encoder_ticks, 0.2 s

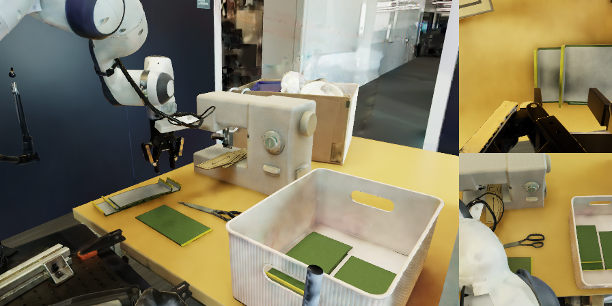R joints 10 50 24 -89 -25 133 -45, 606 349 75, -1 0 -100, -100 2 1, 53. Camera 73 -566 493, 63 70 -33, 75 -66 0
2162,2614,2321,1041,1761,3558,1531,53

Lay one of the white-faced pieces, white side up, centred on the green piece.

2159,2624,2316,1027,1750,3581,1535,31
